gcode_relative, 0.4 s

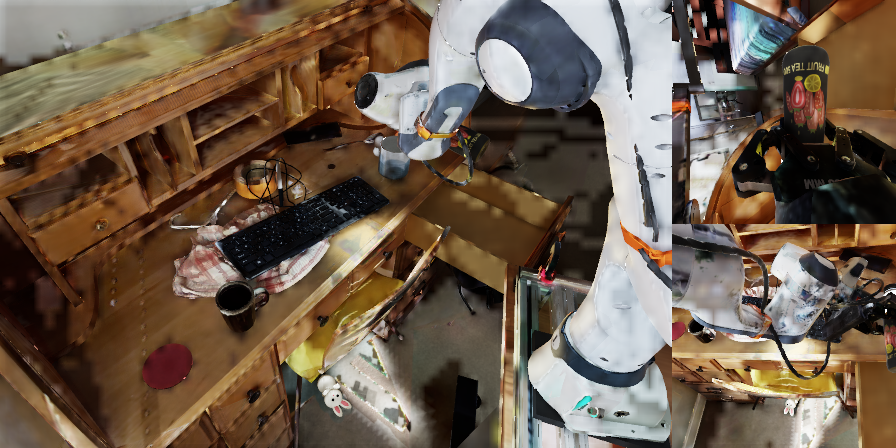R 319 -503 178, -47 -67 -57, 29 50 -82, 67. Camera 297 453 750, 22 -68 -70, -95 -32 0

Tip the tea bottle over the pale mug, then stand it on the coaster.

G91 G1 X-9.7 Y24.9 Z5.0 A-8.4 B-14.1 C-2.2 S27.0
